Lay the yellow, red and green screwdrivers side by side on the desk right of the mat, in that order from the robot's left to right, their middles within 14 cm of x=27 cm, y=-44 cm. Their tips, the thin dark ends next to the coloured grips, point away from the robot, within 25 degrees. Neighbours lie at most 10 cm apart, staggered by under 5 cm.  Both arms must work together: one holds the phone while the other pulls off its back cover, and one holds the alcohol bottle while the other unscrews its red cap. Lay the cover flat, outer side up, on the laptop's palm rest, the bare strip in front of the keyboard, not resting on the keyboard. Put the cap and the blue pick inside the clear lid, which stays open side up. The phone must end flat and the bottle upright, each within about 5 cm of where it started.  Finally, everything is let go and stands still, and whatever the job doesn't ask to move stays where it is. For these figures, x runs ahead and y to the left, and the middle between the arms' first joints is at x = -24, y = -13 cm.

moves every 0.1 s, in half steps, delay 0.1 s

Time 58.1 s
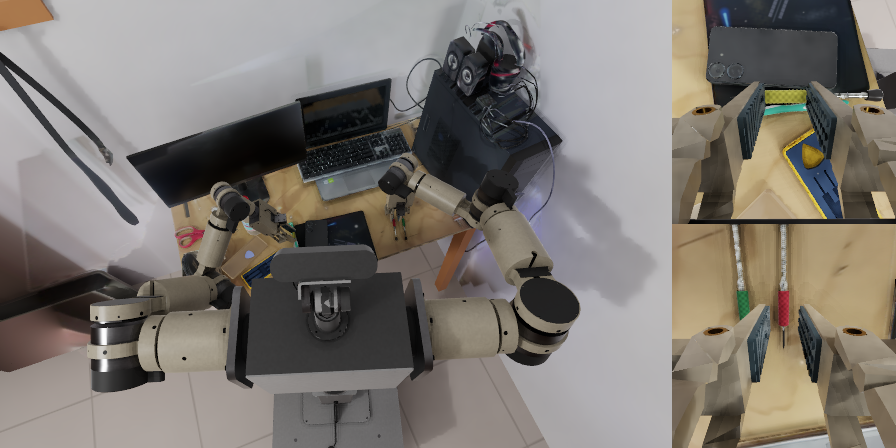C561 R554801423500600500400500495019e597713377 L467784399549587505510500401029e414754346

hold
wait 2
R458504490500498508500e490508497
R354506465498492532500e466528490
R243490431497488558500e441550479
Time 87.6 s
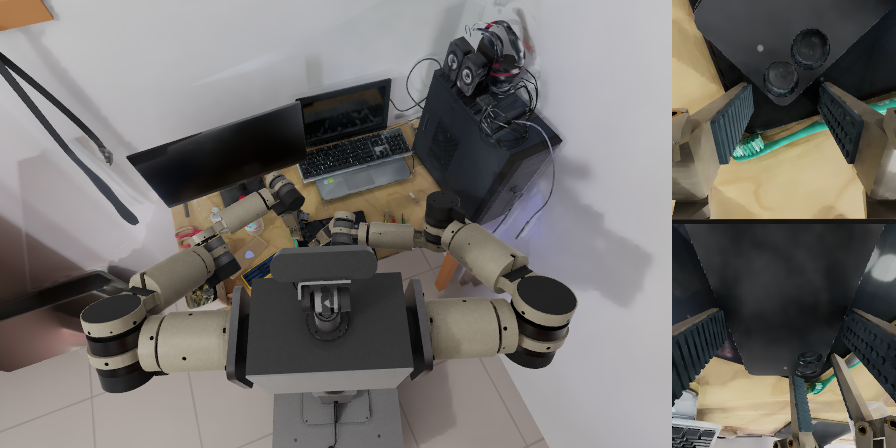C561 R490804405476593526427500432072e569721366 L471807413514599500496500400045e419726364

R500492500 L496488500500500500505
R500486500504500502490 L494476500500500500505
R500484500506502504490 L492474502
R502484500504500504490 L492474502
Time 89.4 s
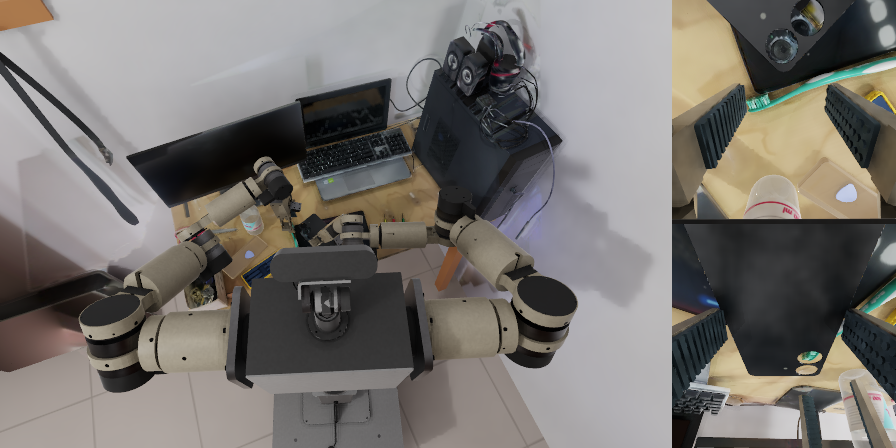C561 R490795405470589533426500432072e577721370 L465791413514599499495500400053e412723367

R502502504502494500490e508504502
R504504508500492498490e504502500
R503502510500490500490e508504502
R505502512500488500490e512504503
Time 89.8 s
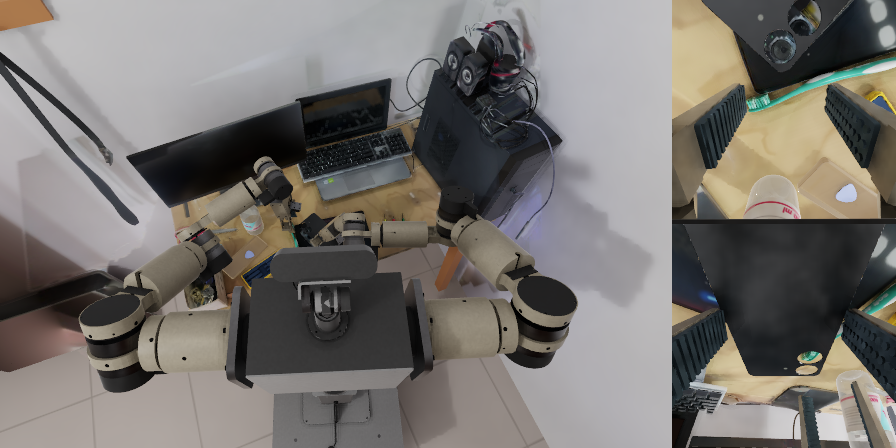C561 R490795406469589532430501429072e578721370 L465791413514599499496500400053e412723367

R507502514502486498490e512504503
R507502516502484498490e512506503
R507502518502484500490e514506503
R511502521502482500490e518506505
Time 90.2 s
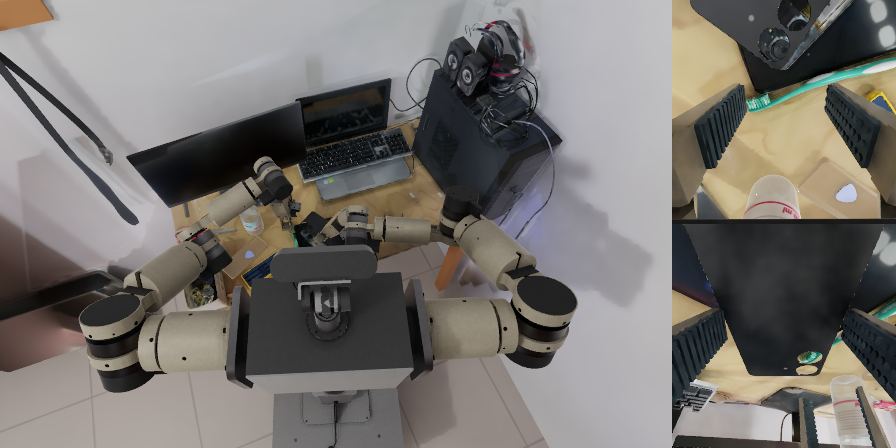C561 R492795409466589529438502421072e580722371 L465791413514599499496500400053e412723367

R511502523504480500490e518506505
R511500527506480500490e518508503
R515500529506478500490e518508503
R515500529506478502490e522506503
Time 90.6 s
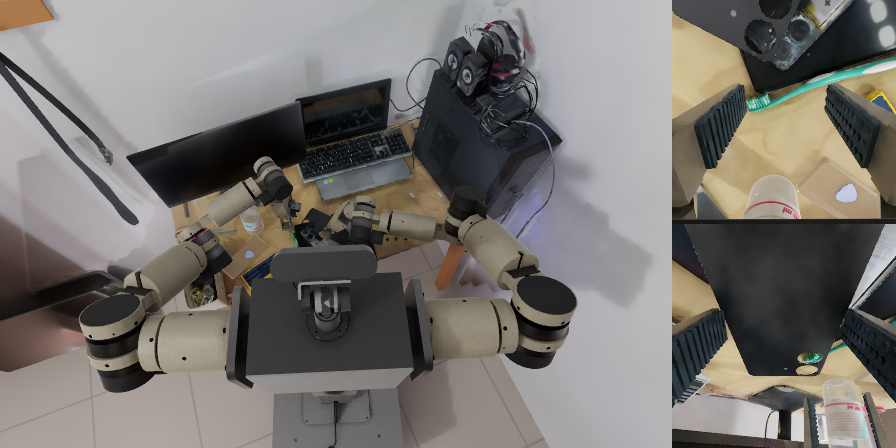C561 R494796414462589526452505412072e584723372 L465791413514599499496500400053e412723367

R516500533508478502490e520506503
R518498535510478503490e520508503
R518496537510476503490e520506503
R520496539512476503490e520506503
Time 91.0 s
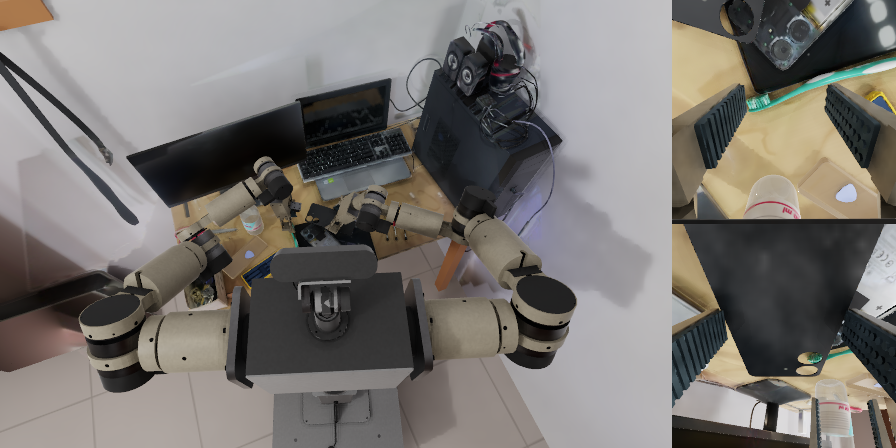C561 R497795421456586524469510406072e589725372 L465791413514599499496500400053e412723367

R524496541514478503490e522508503
R526496541514480503490e522506503
R526494543516480503490e522506503
R528492545518480503490e522506501
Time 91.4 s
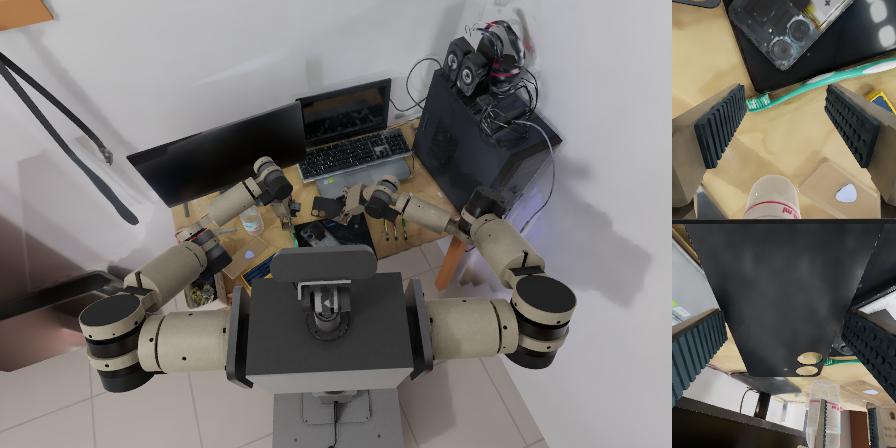C561 R502794430450583525486520403072e593726373 L465791413514599499496500400053e412723367

R530492546518480503490e522506501
R532492546518482501490e522504501
R534490546520484501490e522504501
R536490544520484501490e524506501
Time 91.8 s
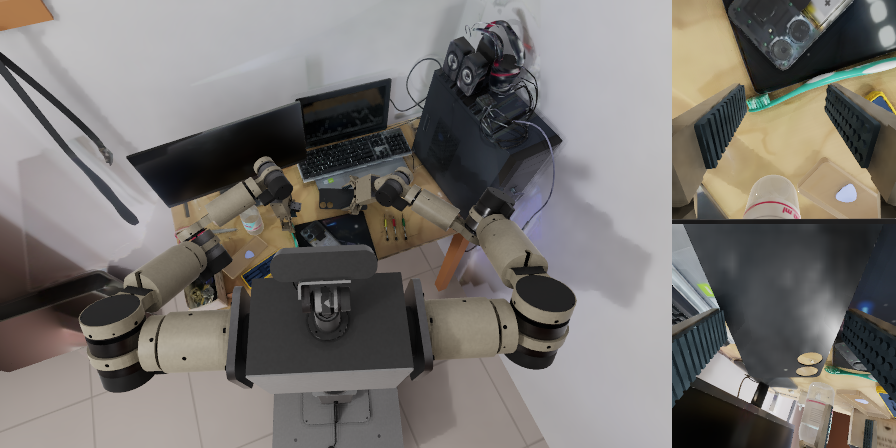C561 R508792440444578528500534406072e598727373 L465791413514599499496500400053e412723367

R536490544520484501490e522504501
R536490544520486501490e520504501
R536490542520488499490e520504499
R536490540520490499490e518504499
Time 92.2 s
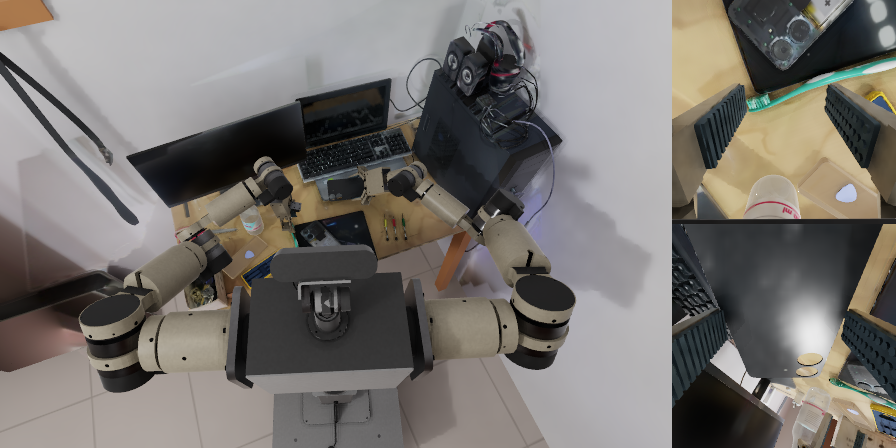C561 R516790450440573533511548413072e602728373 L465791413514599499496500400053e412723367

R536490538518490499490e518504499
R534492534516492497490e514502499
R532492532516494497490e516502499
R531492528516492497490e516502499
